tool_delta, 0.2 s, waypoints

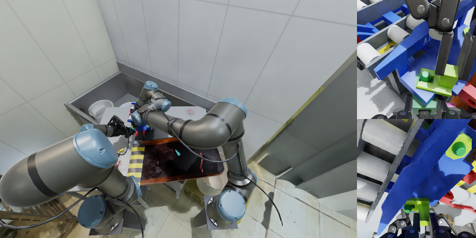R -284 764 570, -43 86 -28, 54 0 -84, 15. L -317 825 569, 48 70 52, 74 0 -68, 31. Camera 951, 2 77 63, 100 -2 0

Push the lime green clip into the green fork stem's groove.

R500494500500500500485 L500500500500500500469
